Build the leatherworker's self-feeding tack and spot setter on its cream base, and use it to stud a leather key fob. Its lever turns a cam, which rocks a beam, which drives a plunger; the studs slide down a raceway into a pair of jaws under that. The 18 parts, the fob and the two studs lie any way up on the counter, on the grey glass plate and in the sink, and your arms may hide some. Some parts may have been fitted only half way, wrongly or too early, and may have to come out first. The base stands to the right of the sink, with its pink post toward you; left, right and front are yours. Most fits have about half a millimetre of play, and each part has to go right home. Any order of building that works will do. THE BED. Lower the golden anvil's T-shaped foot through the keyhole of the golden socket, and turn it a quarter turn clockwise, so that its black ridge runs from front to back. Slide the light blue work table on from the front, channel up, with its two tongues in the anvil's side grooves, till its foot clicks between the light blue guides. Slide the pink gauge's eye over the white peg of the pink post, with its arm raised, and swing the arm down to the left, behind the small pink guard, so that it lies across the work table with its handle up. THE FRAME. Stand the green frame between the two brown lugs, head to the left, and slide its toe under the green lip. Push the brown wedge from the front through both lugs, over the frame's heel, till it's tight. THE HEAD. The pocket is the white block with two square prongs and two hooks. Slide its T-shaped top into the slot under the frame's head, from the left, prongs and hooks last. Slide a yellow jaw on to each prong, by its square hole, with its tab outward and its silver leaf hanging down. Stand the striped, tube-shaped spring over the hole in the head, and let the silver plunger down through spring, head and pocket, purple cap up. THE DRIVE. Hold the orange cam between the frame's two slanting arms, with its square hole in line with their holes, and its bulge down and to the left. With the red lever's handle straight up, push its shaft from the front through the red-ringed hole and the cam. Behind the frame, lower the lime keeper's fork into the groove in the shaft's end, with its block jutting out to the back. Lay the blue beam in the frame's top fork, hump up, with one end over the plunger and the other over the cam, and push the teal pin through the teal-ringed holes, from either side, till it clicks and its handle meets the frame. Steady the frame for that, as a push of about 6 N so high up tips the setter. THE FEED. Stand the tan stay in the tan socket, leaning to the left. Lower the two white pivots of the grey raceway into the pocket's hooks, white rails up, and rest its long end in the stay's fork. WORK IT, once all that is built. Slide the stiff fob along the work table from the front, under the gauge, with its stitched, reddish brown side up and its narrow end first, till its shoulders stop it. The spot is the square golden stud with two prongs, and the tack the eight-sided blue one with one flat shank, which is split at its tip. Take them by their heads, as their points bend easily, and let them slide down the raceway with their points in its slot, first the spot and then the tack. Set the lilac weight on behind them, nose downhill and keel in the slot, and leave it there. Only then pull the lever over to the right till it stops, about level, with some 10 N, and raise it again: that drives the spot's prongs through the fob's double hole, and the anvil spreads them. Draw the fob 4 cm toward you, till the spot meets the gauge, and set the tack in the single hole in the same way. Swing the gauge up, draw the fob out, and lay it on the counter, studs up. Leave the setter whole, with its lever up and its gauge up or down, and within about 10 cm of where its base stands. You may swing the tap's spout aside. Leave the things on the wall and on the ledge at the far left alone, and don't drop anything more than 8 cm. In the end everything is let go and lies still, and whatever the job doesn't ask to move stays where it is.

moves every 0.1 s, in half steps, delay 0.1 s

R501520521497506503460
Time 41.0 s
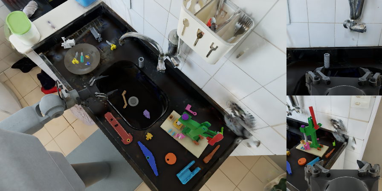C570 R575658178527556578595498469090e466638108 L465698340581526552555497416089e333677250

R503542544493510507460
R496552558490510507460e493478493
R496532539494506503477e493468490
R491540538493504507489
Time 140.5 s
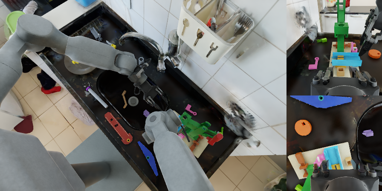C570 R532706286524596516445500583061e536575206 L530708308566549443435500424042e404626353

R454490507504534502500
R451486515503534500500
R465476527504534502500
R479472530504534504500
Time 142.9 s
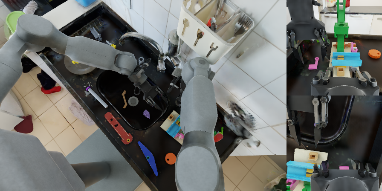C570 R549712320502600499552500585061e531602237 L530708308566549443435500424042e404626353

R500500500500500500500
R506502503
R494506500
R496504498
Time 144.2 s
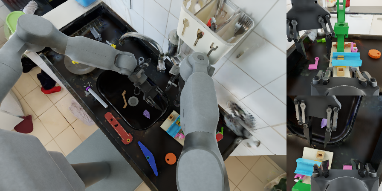C570 R545705317501600496549503587061e531597235 L530708308566549443435500424042e404626353

R507502505
R494504500
R494502500
R494502500
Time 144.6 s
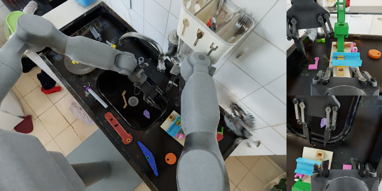C570 R546704317501600496550503587061e531596235 L530708308566549443435500424042e404626353

R496502501
hold
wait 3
R499486501
R499470501
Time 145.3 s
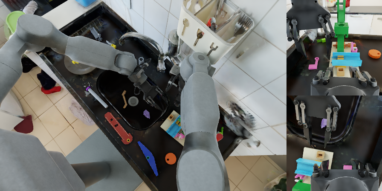C570 R545704317501600496550503587061e531596235 L530708308566549443435500424042e404626353

R500438503
R503418503
R514468506
R528528510
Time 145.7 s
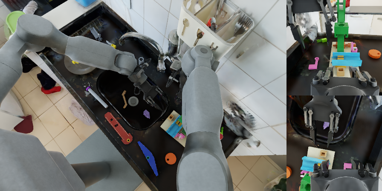C570 R544696317500600495549504587061e531592234 L530708308566549443435500424042e404626353

R500500500500500500500
R500500500500500500500
R508488506
R503490503
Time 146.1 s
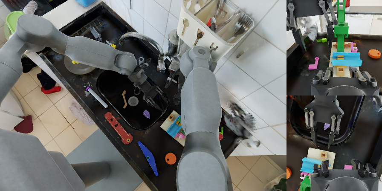C570 R543697317500600495548504587061e531592235 L530708308566549443435500424042e404626353

R497494500
hold
hold
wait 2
R490504490500500500489
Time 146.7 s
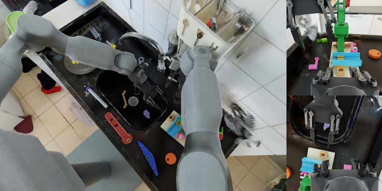C570 R543696318500600495548504587061e531592234 L530708308566549443435500424042e404626353

R479510481500500500489
R489524494512500492492
R502532511523502481500
R517546509523506487500
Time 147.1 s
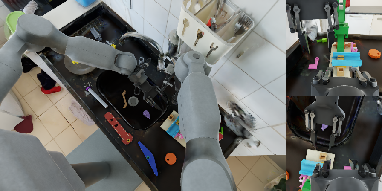C570 R542699318505600502549496587051e533592231 L530708308566549443435500424042e404626353

R524558505520510498500e521528470
R532560503515512502500e516532477
R535562497510510505500
R540564501510510507500
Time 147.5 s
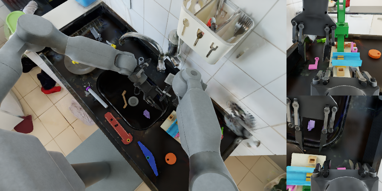C570 R546709320509598515554483582051e536597225 L530708308566549443435500424042e404626353

R545566502510514510500
R551552491498508510500
R556538481490502507500
R554524485490502504500
